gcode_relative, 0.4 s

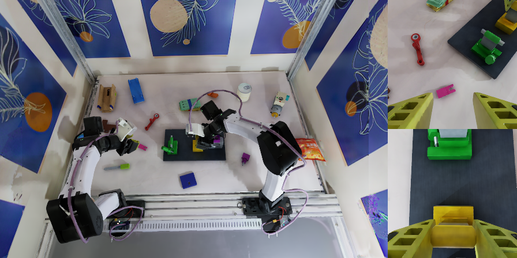R 281 -24 66, 1 53 -85, 100 -3 -1, 37. L 260 249 144, 48 -54 -70, -75 -66 0, 41. Camera -169 -15 949, 51 1 -86, -2 -100 -2

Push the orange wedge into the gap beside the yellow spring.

T1 G91 G1 X-2.6 Y-8.6 Z4.6 A-0.7 B0.9 C0.2 S60.9
T2 G91 G1 X0.0 Y0.0 Z0.0 A0.0 B0.0 C0.0 S42.0
